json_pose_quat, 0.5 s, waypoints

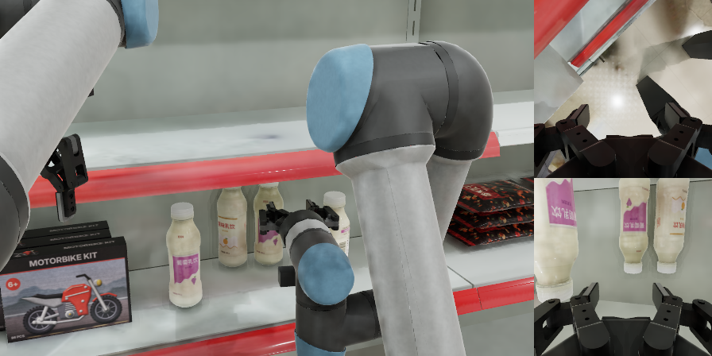R 556 -160 178, 98 -19 -2, 19 98 0, 60. L 322 270 315, -1 -1 -100, -65 -76 1, 85. Camera -487 257 610, 89 -32 -32, -34 -94 0
{"right": {"position": [0.556, -0.160, 0.178], "rotation": [0.697, 0.068, 0.710, -0.069], "gripper": 0.060}, "left": {"position": [0.322, 0.270, 0.315], "rotation": [0.005, 0.937, -0.349, -0.006], "gripper": 0.085}}

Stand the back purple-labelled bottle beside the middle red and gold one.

{"right": {"position": [0.658, -0.164, 0.178], "rotation": [0.697, 0.068, 0.711, -0.067]}}
